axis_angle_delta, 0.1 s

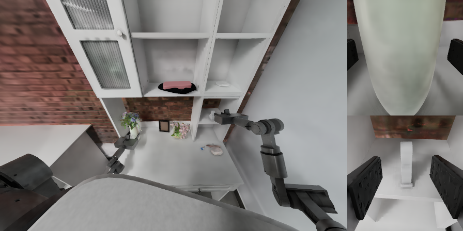R 713 -172 368, 85 32 -42, 35 -94 0, 47. L 587 542 95, 98 9 -15, 10 -100 0, 94. Base. Head 14 37. Camera 54 14 803, 77 20 -60, 25 -97 0

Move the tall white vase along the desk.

right rotation: 0.04 -0.81 0.59 0.2; gripper: 4.7
left position: 1.0 0.1 -0.1; rotation: 0.76 -0.48 0.44 0.1
base: 0.0 0.0 0.0
head: -0.2 0.0
